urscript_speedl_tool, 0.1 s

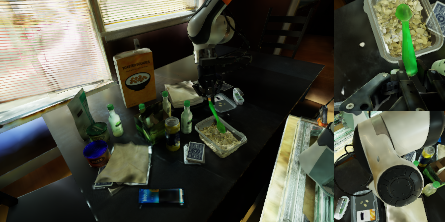R 168 408 594, 11 86 -50, -97 -2 -23, 22. Camera 544, -3 60 80, 100 5 0

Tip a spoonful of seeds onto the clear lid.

speedl(in_tool([-0.010, 0.009, 0.030, 0.01, 0.06, -0.02]), a=5)
rq_move(255)
